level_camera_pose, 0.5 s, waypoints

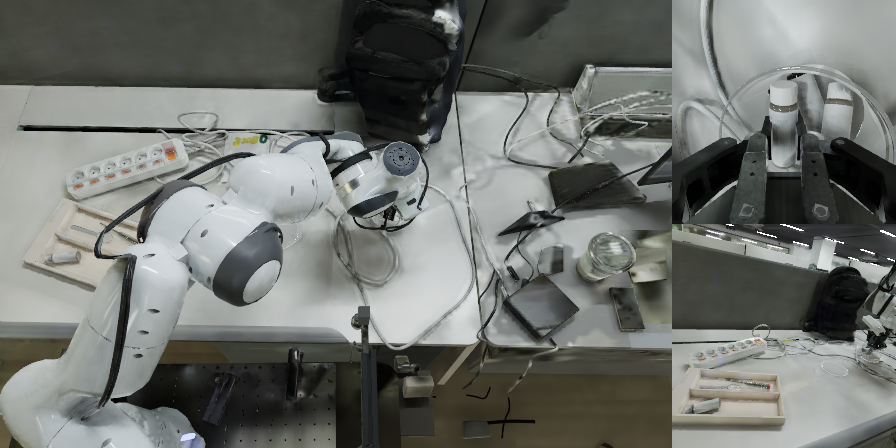R 155 1105 605, 8 96 26, -27 27 -93, 22. Camera 1150, 1 90 44, 100 -1 0
R539776401508596526473527407022

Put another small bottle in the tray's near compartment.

R535750397507596526474527407012
